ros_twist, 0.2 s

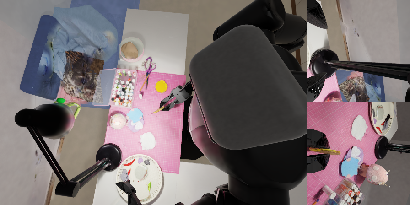R 190 -66 76, 64 51 -57, 70 -69 17, 9. L 380 331 238, 78 -23 -58, -28 -96 0, 92. Camera 225 61 882, 2 -19 -98, -100 -8 0

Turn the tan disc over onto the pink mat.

right_twist: {linear: {x: -0.002, y: -0.002, z: 0.000}, angular: {x: 1.32, y: 1.08, z: -1.19}}
right_gripper: {position: 0.000}
left_twist: {linear: {x: 0.000, y: 0.000, z: 0.000}, angular: {x: 0.00, y: 0.00, z: 0.00}}
left_gripper: {position: 0.092}
